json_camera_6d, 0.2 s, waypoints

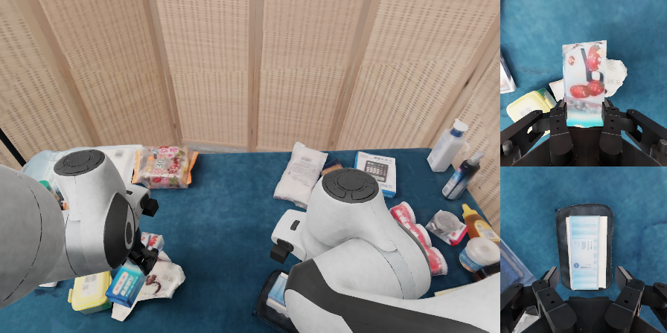R 122 245 646, -1 68 73, 51 -63 59, 76. L -251 217 708, -1 68 73, 96 21 -18, 41. Camera 784, 1 -68 -73
{"right": {"position": [0.122, 0.245, 0.646], "rotation": [-0.861, -0.377, 0.341, 0.508, -0.626, 0.591], "gripper": 0.076}, "left": {"position": [-0.251, 0.217, 0.708], "rotation": [0.278, -0.698, 0.660, 0.960, 0.210, -0.183], "gripper": 0.041}}

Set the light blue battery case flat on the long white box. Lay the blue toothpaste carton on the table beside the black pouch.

{"right": {"position": [0.138, 0.232, 0.641], "rotation": [-0.861, -0.373, 0.346, 0.509, -0.624, 0.593], "gripper": 0.076}, "left": {"position": [-0.232, 0.218, 0.708], "rotation": [0.274, -0.697, 0.663, 0.962, 0.209, -0.178], "gripper": 0.031}}
